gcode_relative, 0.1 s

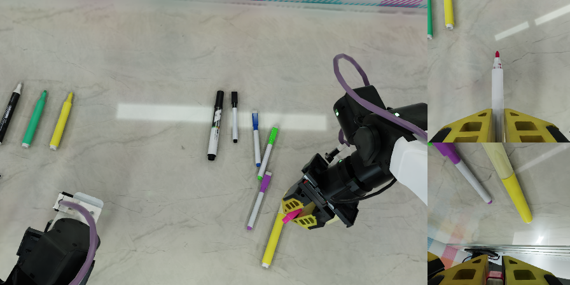R 281 -121 97, -28 56 -78, -67 -69 -25, 10. L 237 232 96, 59 14 -80, -24 -91 -34, 8. Camera 149 3 755, 35 1 -94, 4 -100 0

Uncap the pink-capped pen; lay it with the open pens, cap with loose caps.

T1 G91 G1 X-3.0 Y-9.9 Z-1.3 A-1.7 B0.8 C-2.3 S0.0
T2 G91 G1 X4.2 Y13.9 Z-0.4 A-1.6 B0.1 C1.0 S0.0
